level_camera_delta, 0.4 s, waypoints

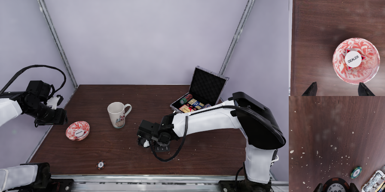R 78 600 383, 4 86 51, -8 -51 86, 38. L -400 501 420, -1 91 41, 100 0 3, 57. Camera 652, 0 63 77, 100 0 0

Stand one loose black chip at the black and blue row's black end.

R613469574470456450489 L499500500500500500499
